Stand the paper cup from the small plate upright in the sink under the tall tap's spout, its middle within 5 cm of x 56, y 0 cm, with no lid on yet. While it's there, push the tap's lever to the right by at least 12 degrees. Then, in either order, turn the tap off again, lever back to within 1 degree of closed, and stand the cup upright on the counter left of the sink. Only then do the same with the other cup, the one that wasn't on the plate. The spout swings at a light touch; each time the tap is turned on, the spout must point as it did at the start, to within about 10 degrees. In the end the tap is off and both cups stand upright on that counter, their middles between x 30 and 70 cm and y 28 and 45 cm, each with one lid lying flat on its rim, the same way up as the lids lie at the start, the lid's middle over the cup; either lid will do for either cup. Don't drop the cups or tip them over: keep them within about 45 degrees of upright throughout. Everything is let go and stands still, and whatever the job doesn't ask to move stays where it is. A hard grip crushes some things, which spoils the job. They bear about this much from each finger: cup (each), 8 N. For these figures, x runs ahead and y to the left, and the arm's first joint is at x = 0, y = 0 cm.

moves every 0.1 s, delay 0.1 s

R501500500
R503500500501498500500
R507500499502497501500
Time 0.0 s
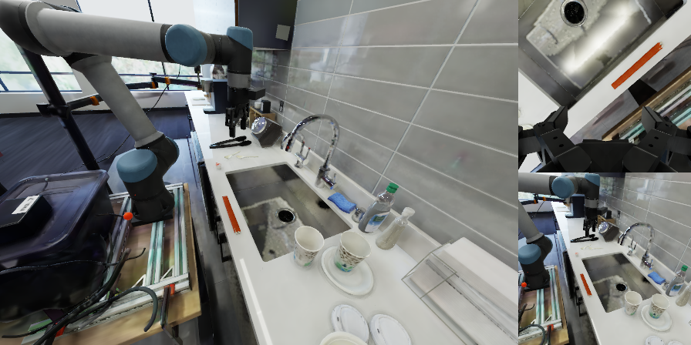C534 R483563407496600500465499406085

R512501498503494502500
R517501497505492502500
R523502496506489503500
R528502495508487503500
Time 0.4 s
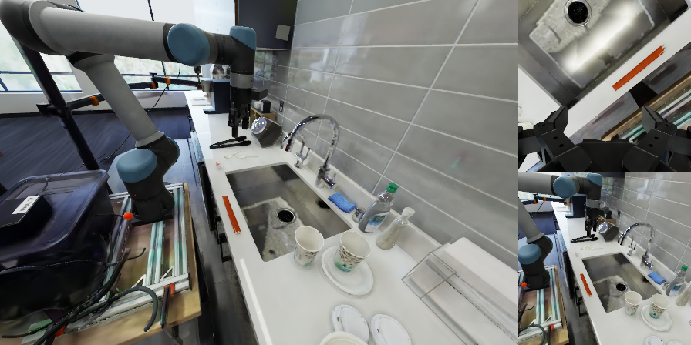C534 R486563407495600503470501405085

R534503493509485503500
R539504491511483503500
R544505488513481502500
R548506486514479501500
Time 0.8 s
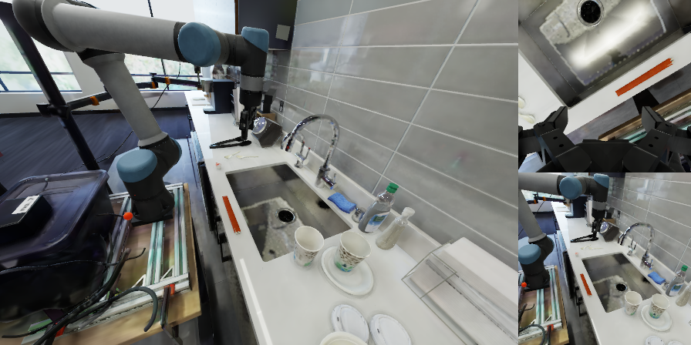C534 R495563405492599510483508402085

R552507482516477500500
R556509479517476498500
R559510474518476497500
R562512470519475495500
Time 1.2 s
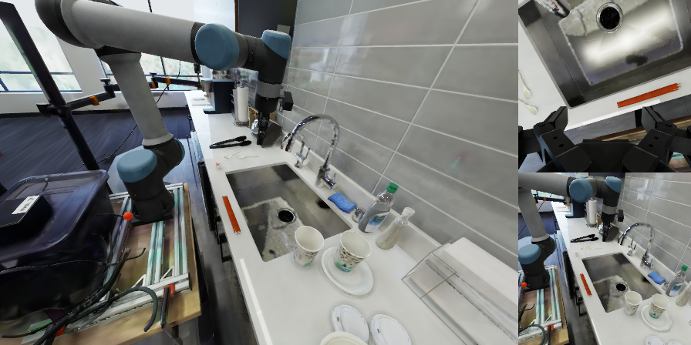C534 R507565401490597521502521402085

R564514465520475493500
R566516461520475491500
R567518456521475489500
R567521451521475486500
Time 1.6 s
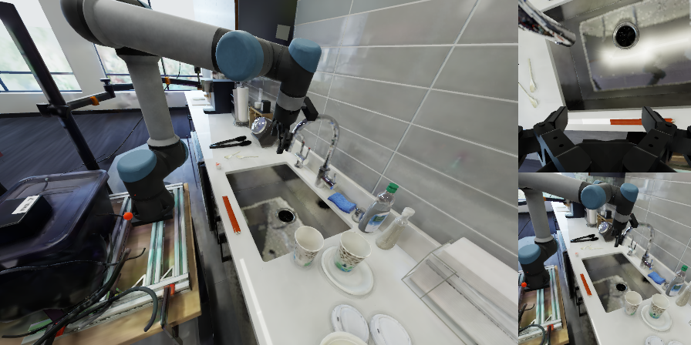C534 R525568392490593536527538411085

R567523446521476484500
R566525442521477482500
R564527437520478480500
R561529434519479478500
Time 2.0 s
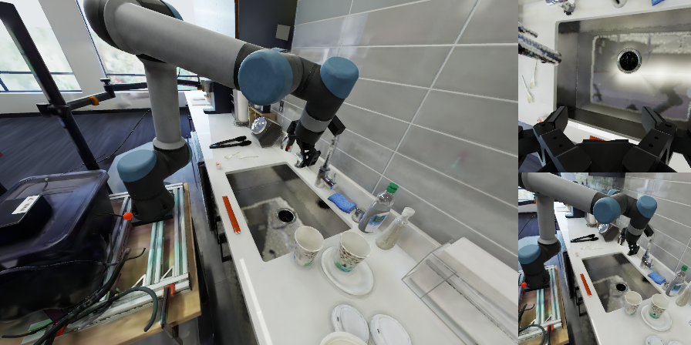C534 R539573380494587549547546424085

R558530430518481476500
R555532428517482475500
R551533426516483474500
R547534424514485473500
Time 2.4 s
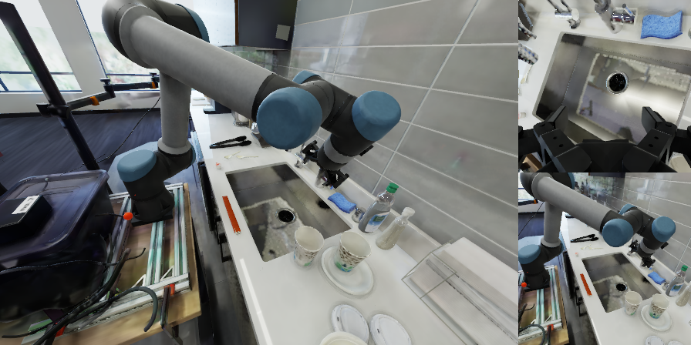C534 R555581362503578562569543442085

R543535424513486472500
R538535425511488472500
R534535426509490473500
R529534428508491474500
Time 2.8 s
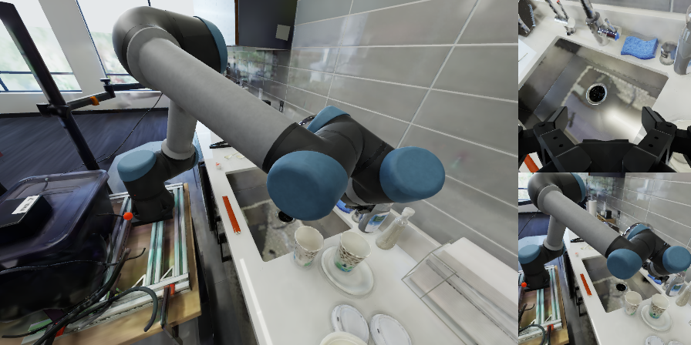C534 R564587346512571569582532453085

R525533432507493475500
R521532436505494476500
R518530441504495478500
R514528447503496480500
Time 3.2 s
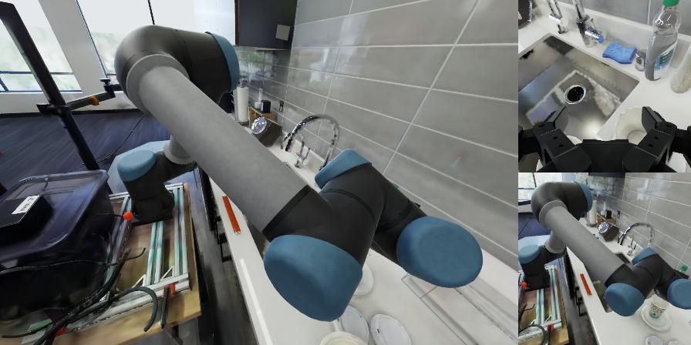C534 R570595330521564574590516460085

R511525453503497483500
R508521460502498486500
R506517469502498489500
R504513477501499492500
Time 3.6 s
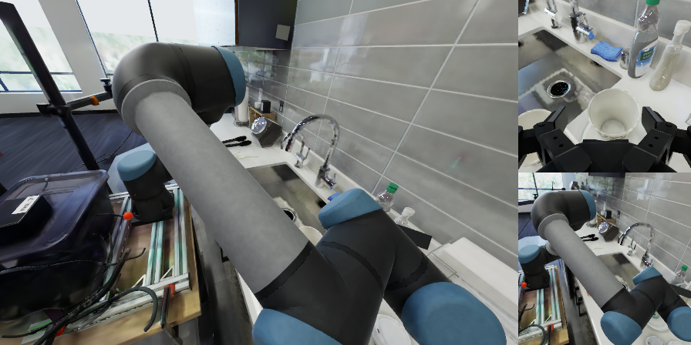C534 R573600319528559575593504462085

R502509486501499495500
R501507492
R500505496
R500504498
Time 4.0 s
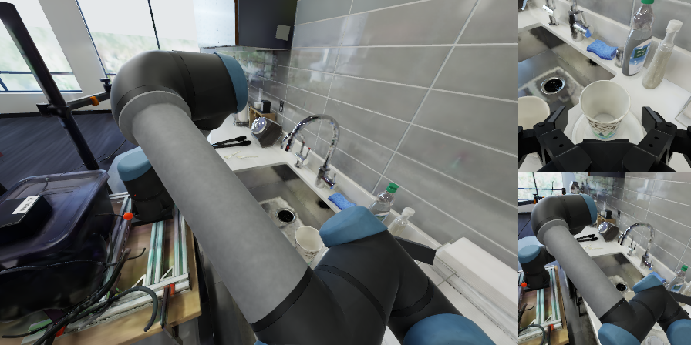C534 R574601316530558576593500463085

R499503499
R499503499
R499502499
R499502499
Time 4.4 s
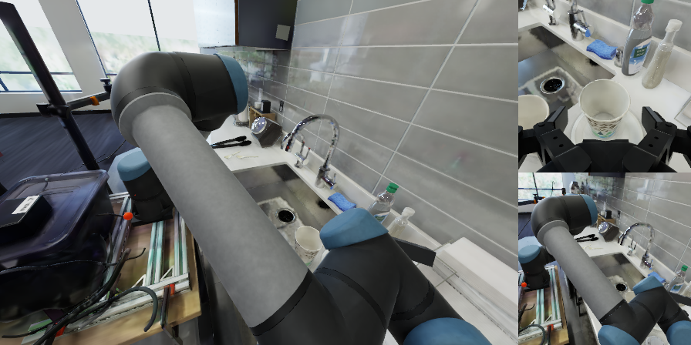C534 R573602316530558576593500463085

hold
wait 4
R501504502
R502508503500498500500
R502513504
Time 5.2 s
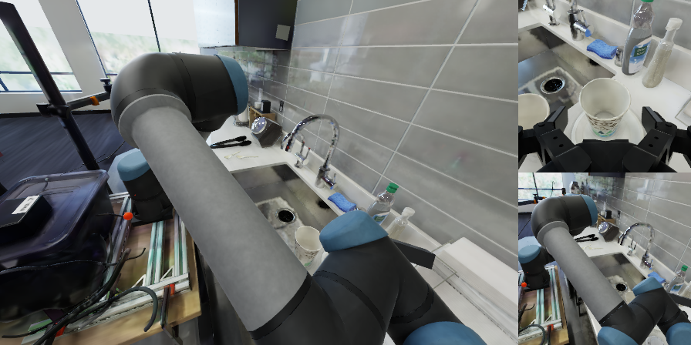C534 R573602315530557576593500463085

R503516505500497500500
R503517506500496500500
R503518506500496500500
R503518506500496500500
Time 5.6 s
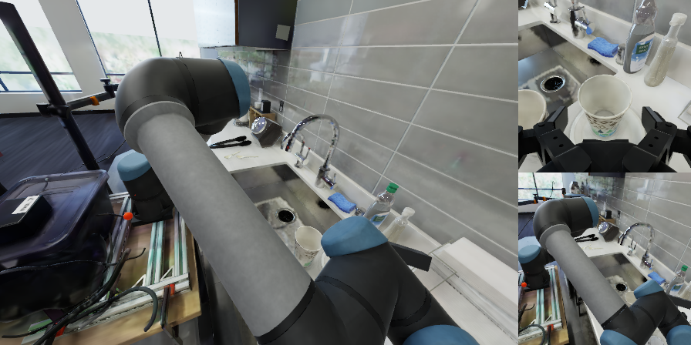C534 R574606316528557577594500465085

R503519506500496500500
R503519506500496500500
R503519506499496500500
R503518507499496500500
